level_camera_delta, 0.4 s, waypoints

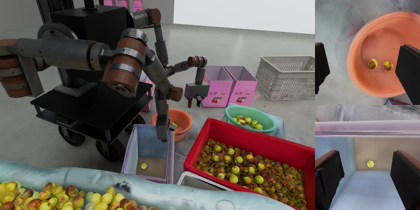R 36 658 695, 10 99 12, -12 13 -98, 46. L 232 694 1013, -10 99 -11, -92 -13 -36, 57. Base. Camera 952, 0 56 83, 100 0 0

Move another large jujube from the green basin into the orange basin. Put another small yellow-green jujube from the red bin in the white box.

R638443460499508477499 L618428448485517495499 B500500500
